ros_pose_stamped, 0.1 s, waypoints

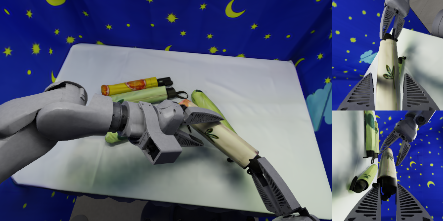R 313 -73 135, 96 28 -4, 4 -2 100, 39. L 407 41 140, 9 -84 -54, -47 44 -76, 83. Camera 243 165 578, 46 -3 -89, -2 -100 2
right_pose: {position: {x: 0.3126, y: -0.0725, z: 0.1352}, orientation: {x: 0.439, y: 0.571, z: 0.562, w: 0.407}}
right_gripper: {position: 0.0393}
left_pose: {position: {x: 0.4067, y: 0.0413, z: 0.1404}, orientation: {x: 0.236, y: -0.845, z: 0.473, w: 0.077}}
left_gripper: {position: 0.0834}

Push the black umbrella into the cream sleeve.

right_pose: {position: {x: 0.3118, y: -0.0732, z: 0.1353}, orientation: {x: 0.440, y: 0.570, z: 0.561, w: 0.408}}
right_gripper: {position: 0.0180}
left_pose: {position: {x: 0.4067, y: 0.0522, z: 0.1467}, orientation: {x: 0.242, y: -0.844, z: 0.473, w: 0.073}}
left_gripper: {position: 0.0880}
